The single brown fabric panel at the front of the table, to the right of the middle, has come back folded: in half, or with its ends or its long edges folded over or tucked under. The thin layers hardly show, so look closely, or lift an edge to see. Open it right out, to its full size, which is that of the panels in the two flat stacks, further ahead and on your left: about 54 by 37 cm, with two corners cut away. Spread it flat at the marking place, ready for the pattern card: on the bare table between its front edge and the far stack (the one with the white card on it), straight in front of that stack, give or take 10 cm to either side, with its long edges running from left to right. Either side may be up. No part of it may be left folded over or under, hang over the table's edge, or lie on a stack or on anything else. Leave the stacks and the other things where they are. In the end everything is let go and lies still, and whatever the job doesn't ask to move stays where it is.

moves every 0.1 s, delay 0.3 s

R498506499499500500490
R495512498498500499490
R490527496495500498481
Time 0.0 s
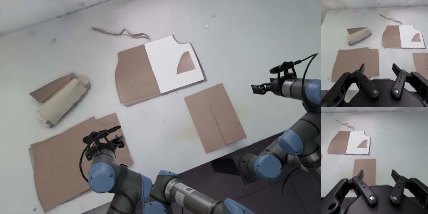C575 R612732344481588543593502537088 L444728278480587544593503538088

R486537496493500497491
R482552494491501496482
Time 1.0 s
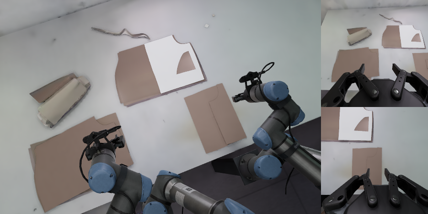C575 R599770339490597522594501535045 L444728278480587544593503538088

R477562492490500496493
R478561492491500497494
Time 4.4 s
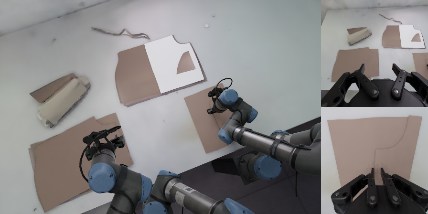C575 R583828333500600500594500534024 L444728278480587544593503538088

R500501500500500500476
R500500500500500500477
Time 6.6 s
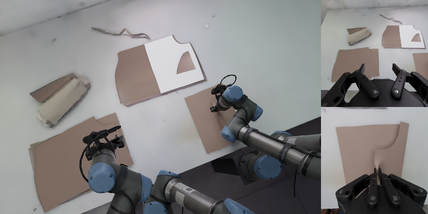C575 R586816334501600500594500534009 L444728278480587544593503538088

R510437504
R507437502
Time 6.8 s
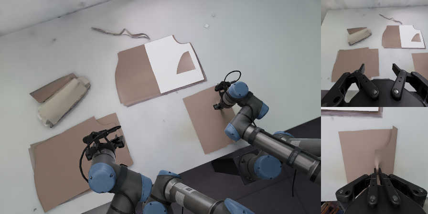C575 R588805335501600500594500534009 L444728278480587544593503538088

R505436502
R503437501500499501492
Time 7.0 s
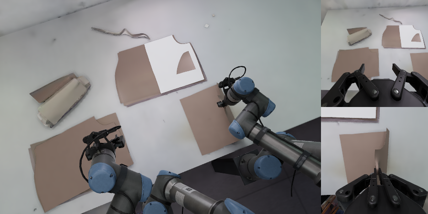C575 R590794336501600500594500534009 L444728278480587544593503538088

R503437501
R502439500
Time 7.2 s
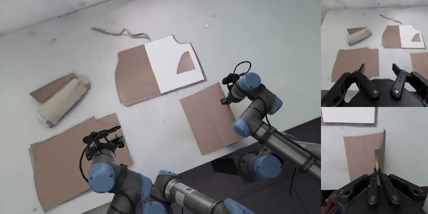C575 R592783336501600500594500534009 L444728278480587544593503538088

R501439499501499500492
R500443498
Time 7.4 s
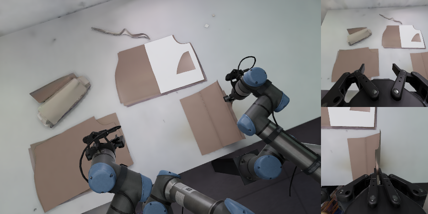C575 R592772336500600499594500535009 L444728278480587544593503538088

R499445498
R497453498
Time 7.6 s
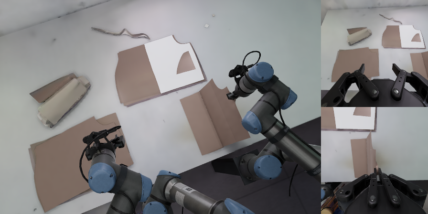C575 R593761336500600499594500535009 L444728278480587544593503538088

R496459499
R497473499
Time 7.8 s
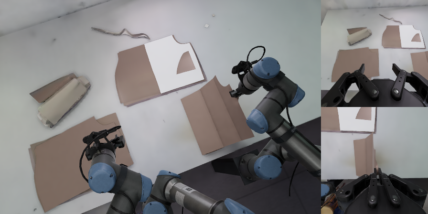C575 R593750336500600500593500536009 L444728278480587544593503538088

R498480499
R499492499
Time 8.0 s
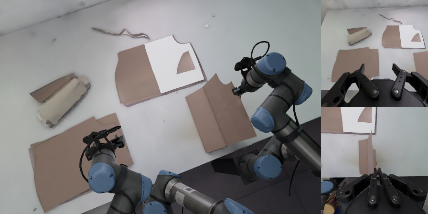C575 R592742336500600500593500536009 L444728278480587544593503538088

R499496500
hold
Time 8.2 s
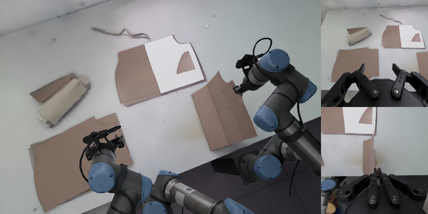C575 R592737335500600500593500536009 L444728278480587544593503538088

hold
hold
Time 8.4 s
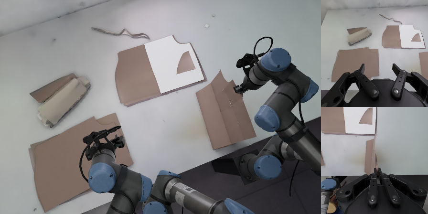C575 R591735335500600500593500536009 L444728278480587544593503538088

hold
hold
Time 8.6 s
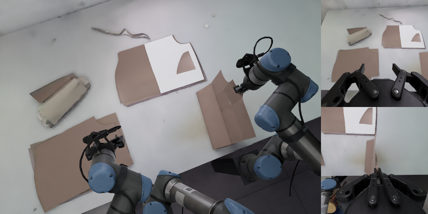C575 R591735335500600500593500536009 L444728278480587544593503538088

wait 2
R493498497
R485497495
R470493489
R461492485
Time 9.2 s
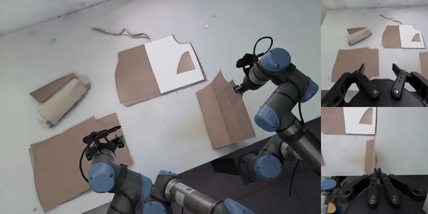C575 R591735335500600500593500536009 L444728278480587544593503538088

R450491480
R447493479
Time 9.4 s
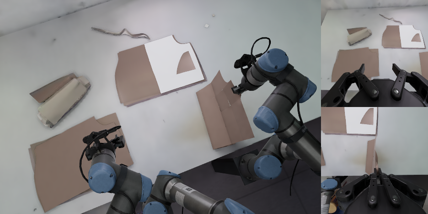C575 R588735334500600500593500536009 L444728278480587544593503538088

R442496478
R441499477
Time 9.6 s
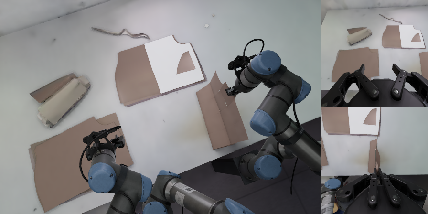C575 R580733331500600500593500536009 L444728278480587544593503538088

R441503477
R441506477
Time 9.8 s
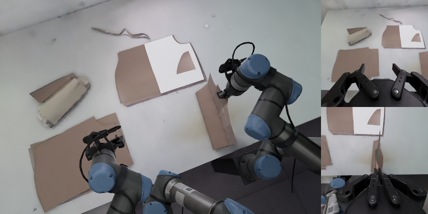C575 R570732327500600500593500536009 L444728278480587544593503538088

R442512478
R442516478
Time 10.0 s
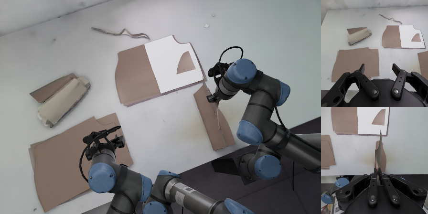C575 R560732323500600500593500536009 L444728278480587544593503538088

R445522479
R445525479
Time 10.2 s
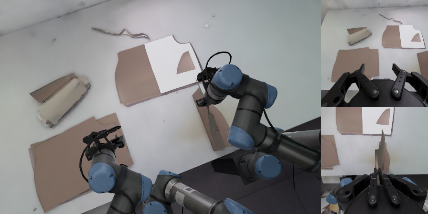C575 R549733319500600500593500536009 L444728278480587544593503538088

R448530480
R450534480
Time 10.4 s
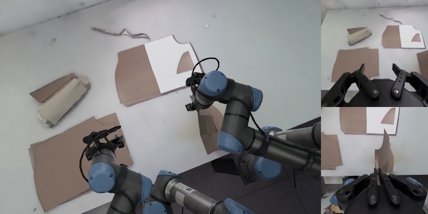C575 R539737315500600500593500536009 L444728278480587544593503538088

R454540482
R456544483
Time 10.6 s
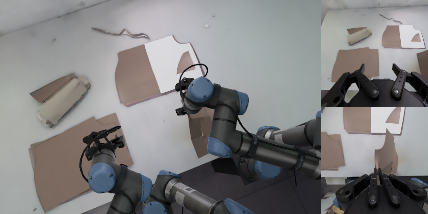C575 R529741311500600500593500536009 L444728278480587544593503538088

R460547484
R461548484
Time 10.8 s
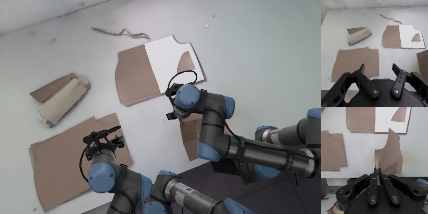C575 R520748307500600500593500536009 L444728278480587544593503538088

R462549485
R461549485
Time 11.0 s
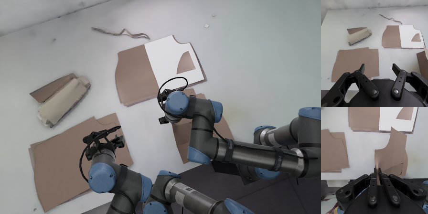C575 R512756304500600500593500536009 L444728278480587544593503538088

R460548484
R459547483
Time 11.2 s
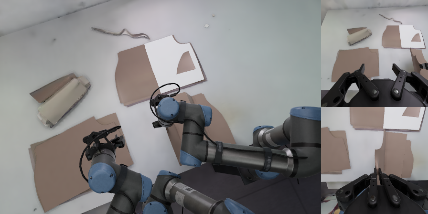C575 R505764301500600500593500536009 L444728278480587544593503538088

R460547484
R460547485
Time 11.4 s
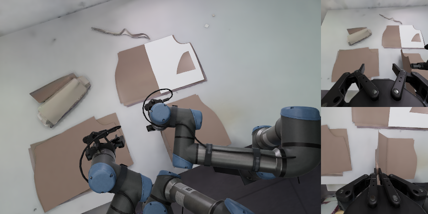C575 R498773299500600500593500536009 L444728278480587544593503538088

R464550486
R467553487
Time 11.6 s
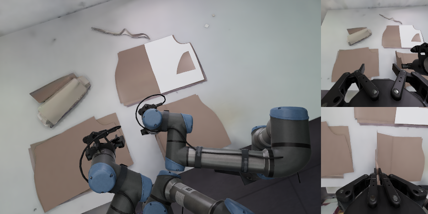C575 R491782296500600500593500536009 L444728278480587544593503538088

R472555489
R475557490
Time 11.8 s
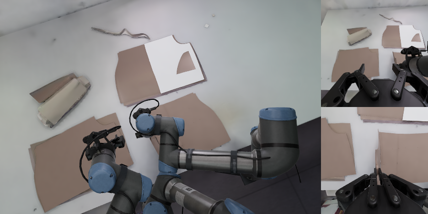C575 R483790293500600500593500536009 L444728278480587544593503538088

R479555491
R482553492
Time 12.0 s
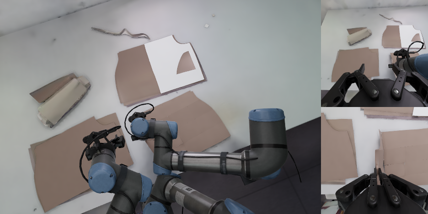C575 R478800291500600500593500536009 L444728278480587544593503538088

R487545494
R489540495
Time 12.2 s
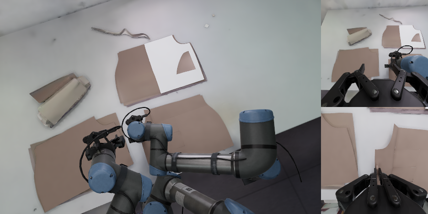C575 R473810289500600500593500536009 L444728278480587544593503538088

R494528497
R496519498
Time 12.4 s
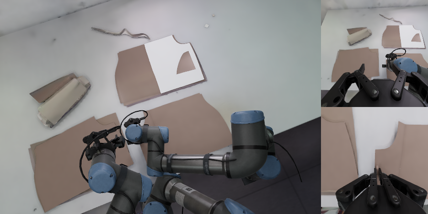C575 R470819288500600500593500536009 L444728278480587544593503538088

R498508499
R499504499
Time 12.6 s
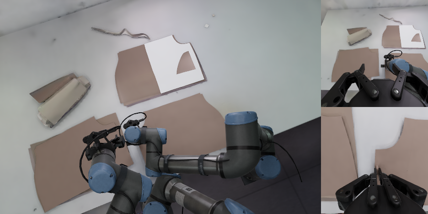C575 R468826287500600500593500536009 L444728278480587544593503538088

hold
hold
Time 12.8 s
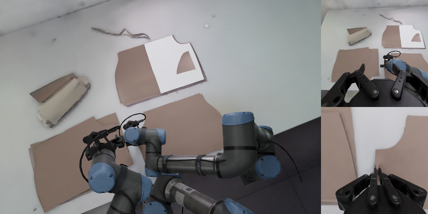C575 R468829287500600500593500536009 L444728278480587544593503538088

hold
R500500500500499500514
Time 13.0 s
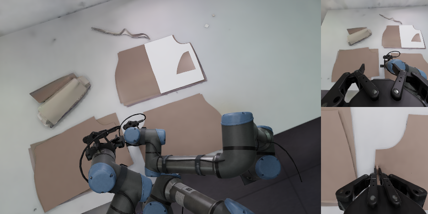C575 R467829287500600500593500536009 L444728278480587544593503538088

R500500500500499500507
R500500500500499500507
hold
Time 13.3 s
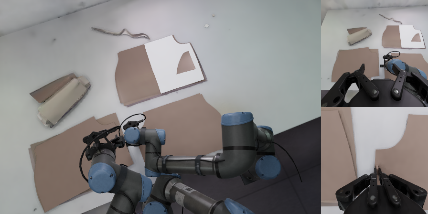C575 R467829287500600500593500536009 L444728278480587544593503538088

hold
hold
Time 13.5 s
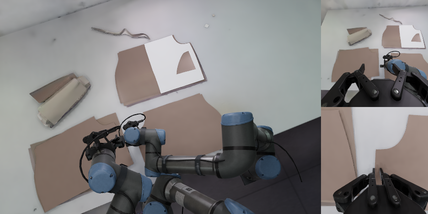C575 R467829287500600500593500537017 L444728278480587544593503538088

hold
hold
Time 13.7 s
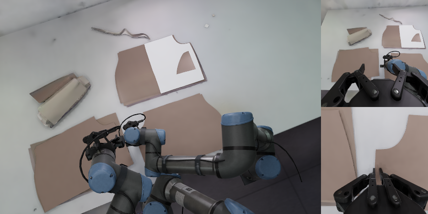C575 R467829287500600500593500537016 L444728278480587544593503538088

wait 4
R500500500500500500512
R500499500499500500512
R502489501500500500521
R504479502500500500510
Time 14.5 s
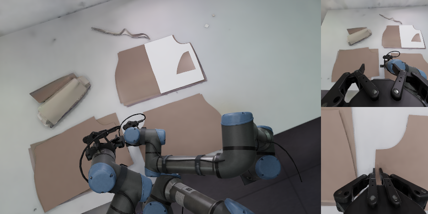C575 R467829287500600500593500537016 L444728278480587544593503538088

R519467508500500500526
R532463513500500500518
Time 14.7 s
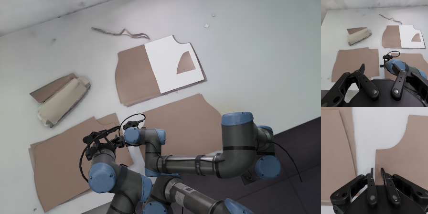C575 R467829286500600500593500537027 L444728278480587544593503538088

R547462519500501500533
R551464520500501500521
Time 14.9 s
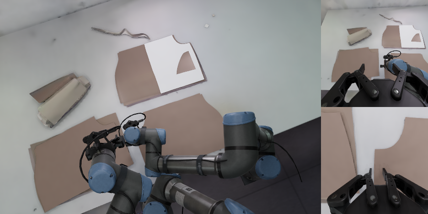C575 R469825287500600500593500537037 L444728278480587544593503538088

R554464521500500501534
R553464521500500501523
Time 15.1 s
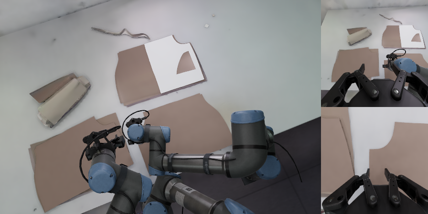C575 R475819289501600500593499537052 L444728278480587544593503538088

R544470517500500501517
R534477514500501500507
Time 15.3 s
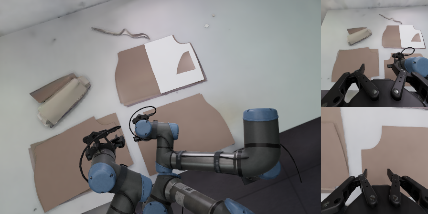C575 R484813293501600500593499537068 L444728278480587544593503538088

R518488507
R508494503
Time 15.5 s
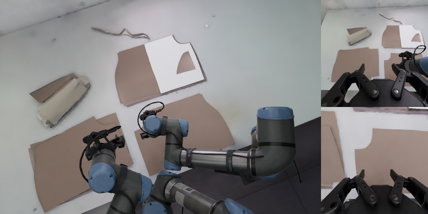C575 R494806297500600500593500537085 L444728278480587544593503538088

hold
hold
